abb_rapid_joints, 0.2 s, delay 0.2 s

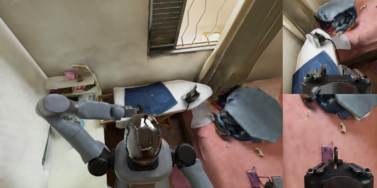R joints -144 68 109 83 15 -8 -51, -141 -810 350, 29 -44 -85, -6 -90 44, 7. L joints 99 58 -64 -134 -77 0 -7, 361 -77 481, 32 -72 -61, -87 3 -49, 34. Camera -152 16 1485, 55 -4 -83, -7 -100 0
T_ROB_R: MoveAbsJ [-143.7,67.6,109.5,82.8,15.1,-7.6,-50.7], vmax, fine, tool0;
T_ROB_R: g_MoveTo 7.2;
T_ROB_L: MoveAbsJ [99.0,57.9,-64.3,-133.9,-77.4,-0.1,-6.8], vmax, fine, tool0;
T_ROB_L: g_MoveTo 33.9;

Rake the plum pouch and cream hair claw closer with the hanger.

T_ROB_R: MoveAbsJ [-145.6,69.3,110.6,85.5,17.2,-9.2,-54.2], vmax, fine, tool0;
T_ROB_R: g_MoveTo 0.0;
T_ROB_L: g_MoveTo 35.1;
